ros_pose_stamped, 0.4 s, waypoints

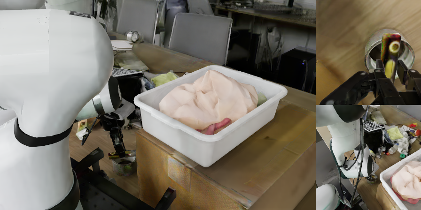R 404 266 76, 13 -11 -99, 62 78 -1, 24. Camera -128 -343 721, 66 56 -50, 65 -76 0
pose: {position: {x: 0.4039, y: 0.2660, z: 0.0763}, orientation: {x: 0.328, y: 0.941, z: -0.032, w: 0.081}}
gripper: {position: 0.0241}

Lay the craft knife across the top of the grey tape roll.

pose: {position: {x: 0.4083, y: 0.2679, z: 0.0682}, orientation: {x: 0.329, y: 0.940, z: -0.029, w: 0.083}}
gripper: {position: 0.0464}
